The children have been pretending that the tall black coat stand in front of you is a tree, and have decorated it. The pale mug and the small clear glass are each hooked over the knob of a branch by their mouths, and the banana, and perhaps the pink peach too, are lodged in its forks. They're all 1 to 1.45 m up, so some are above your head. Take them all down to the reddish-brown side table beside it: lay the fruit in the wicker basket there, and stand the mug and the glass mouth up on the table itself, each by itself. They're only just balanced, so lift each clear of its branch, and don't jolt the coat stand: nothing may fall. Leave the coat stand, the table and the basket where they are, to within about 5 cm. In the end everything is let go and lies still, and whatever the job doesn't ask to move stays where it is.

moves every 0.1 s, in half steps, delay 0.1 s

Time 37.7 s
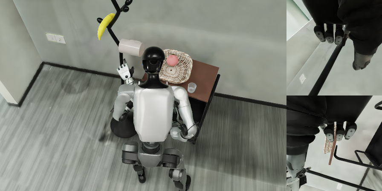C557 R533835453415486551449497414091e559808404 L475806510528522593432435536061e465825435

R477438492527488520500e500498498
R484456495519492513500e500498500
R490472499511496509500e500500500
R494482504508498505500
R496486504506498504500
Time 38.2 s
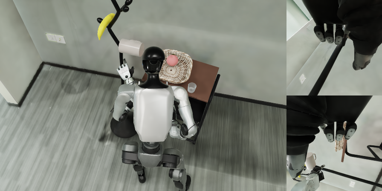C557 R530827451414472543454502411091e559807404 L475806510528522593432435536061e465825435

R498486504506498504500
R498486506506500504500
R498488506508500503500
R498490504
R498494502
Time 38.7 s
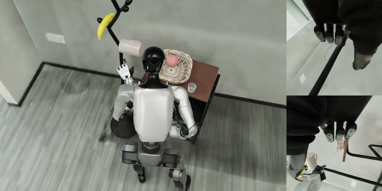C557 R530826451414471542455503411091e560807404 L475806510528522593432435536061e465825435

R500496502
hold
hold
hold
hold
R495498516505502512500 L477482490507492509500
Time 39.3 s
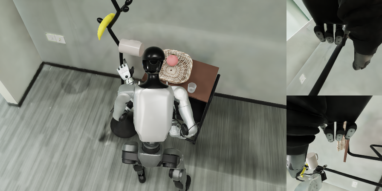C557 R530826451414470542455505411091e560808404 L475806510528522593432435536061e465825435

R492498531510502523500 L455466481513484515500
R491500535508502527500 L445458478517480517500
R493498538508502529500 L443448480521478518500
R491496541510502531500 L441440482522478522500
R491496537508502527500 L449446484519482519500
